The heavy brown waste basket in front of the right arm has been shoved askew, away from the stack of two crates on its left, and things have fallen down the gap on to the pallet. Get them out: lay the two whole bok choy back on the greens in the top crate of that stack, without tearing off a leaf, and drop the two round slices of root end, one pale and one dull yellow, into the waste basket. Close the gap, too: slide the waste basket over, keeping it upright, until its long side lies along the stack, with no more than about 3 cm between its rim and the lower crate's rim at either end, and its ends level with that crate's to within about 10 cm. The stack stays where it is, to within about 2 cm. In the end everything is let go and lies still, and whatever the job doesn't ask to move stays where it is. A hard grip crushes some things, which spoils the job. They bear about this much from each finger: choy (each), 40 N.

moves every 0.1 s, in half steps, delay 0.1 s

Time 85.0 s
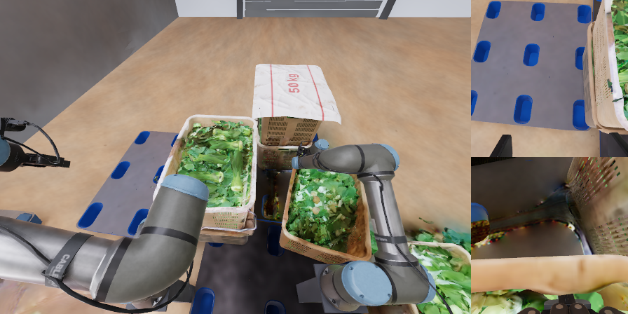C550 R607783463479595524535484592000 L350613337499588548600502499087

R500500500
R509496508
R507496507
R508500503
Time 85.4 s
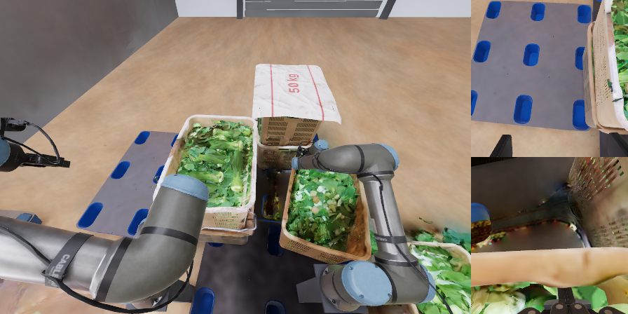C550 R607783463479595524535484592000 L350613337499588548600502499087

hold
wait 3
R479494494502496500500
R457488488506492503500
R440482485506492503500
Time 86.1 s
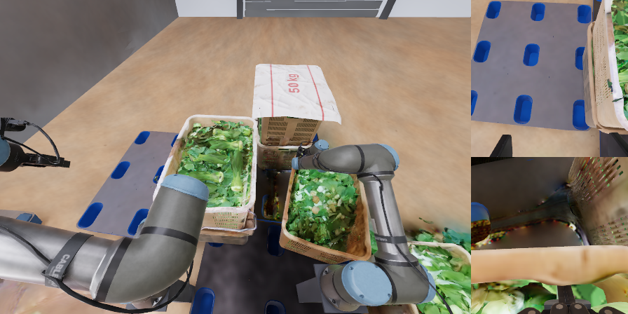C550 R605783462478595524534484593000 L350613337499588548600502499087

R439478487
R500500500500500500500
R500500500
R530508513
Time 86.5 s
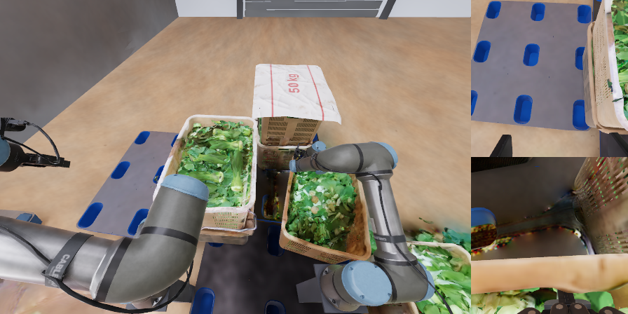C550 R602783460479594525533483593000 L350613337499588548600502499087

R517504509
R506502501
hold
hold
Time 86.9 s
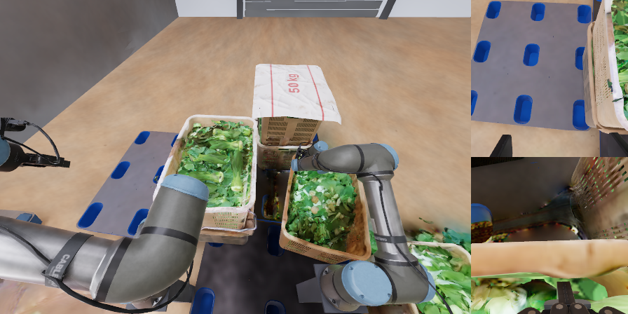C550 R605783461478594525533483593000 L350613337499588548600502499087

R511500530500496500500
R520500560502494502500
R498494546502494502500
R466490506
R443486480
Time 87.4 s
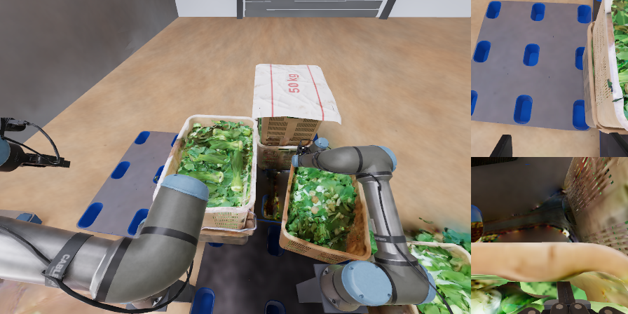C550 R605783468476594525530483594000 L350613337499588548600502499087

R441478488
R429476487
R500500500500500500500
R500500500
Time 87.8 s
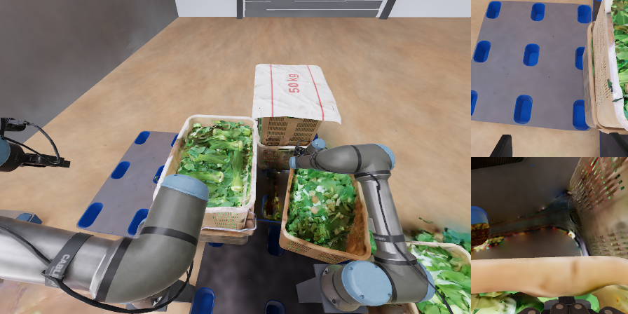C550 R603783465478594524531483593000 L350613337499588548600502499087

R503498505
R495494505
R505496505
hold
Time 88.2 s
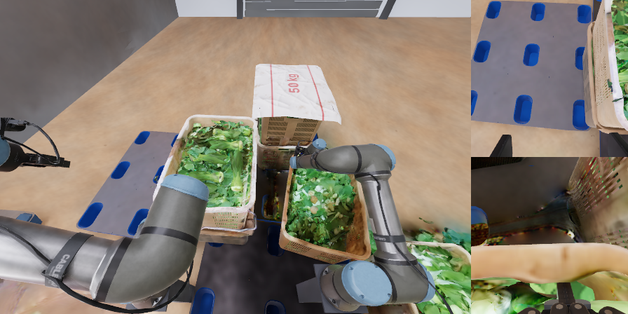C550 R603783466477594525531483593000 L350613337499588548600502499087

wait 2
R479494494502496500500
R458488486504494503500
R442482484504494503500
R442478486
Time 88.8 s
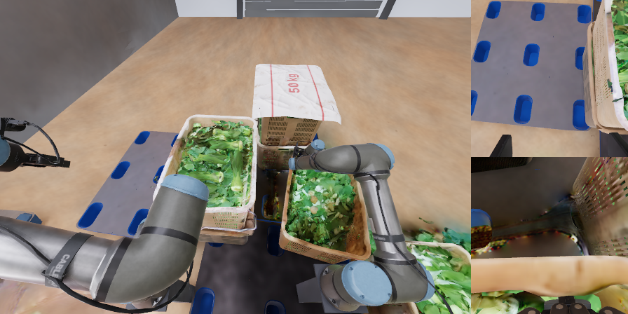C550 R600783464477594525530483594000 L350613337499588548600502499087

R500500500500500500500
R500500500
R533510518
R506504501
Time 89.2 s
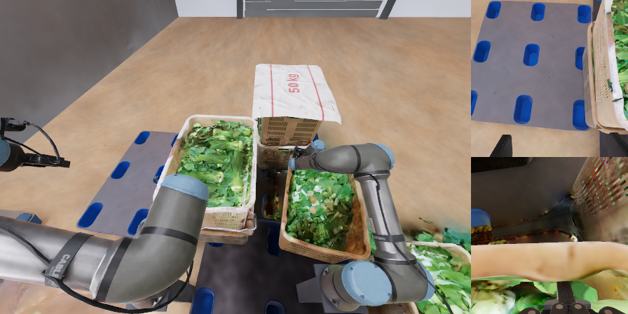C550 R600784464477594525530483594000 L350613337499588548600502499087

R508502503
hold
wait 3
R477492492500496500500
R454484482500494502500
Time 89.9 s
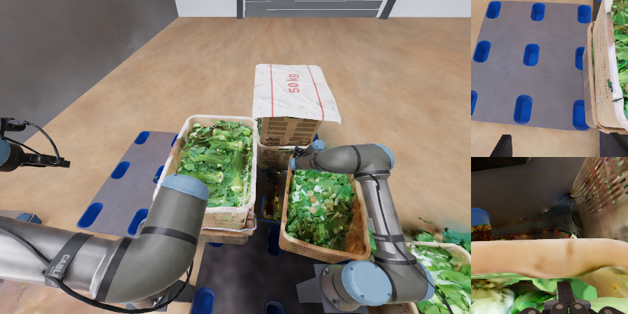C550 R600784464477594525530483594000 L350613337499588548600502499087

R437476477
R437472479
R424472480
R500500500500500500500
